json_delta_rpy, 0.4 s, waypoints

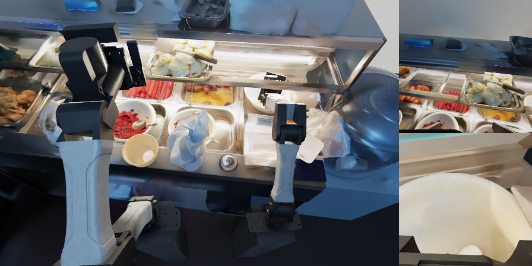R 610 -337 -27, 74 -40 -55, -47 -88 1, 47. L 286 225 472, 98 0 -21, 0 -100 2, 74. Camera -164 47 842, 55 -1 -83, -4 -100 -2

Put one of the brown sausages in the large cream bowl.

{"right": {"position": {"x": 39.0, "y": -5.1, "z": 68.7}, "rotation": {"roll": -3.0, "pitch": -23.5, "yaw": 0.7}}, "left": {"position": {"x": -0.1, "y": -0.1, "z": 0.1}, "rotation": {"roll": 0.0, "pitch": -0.1, "yaw": -0.1}}}
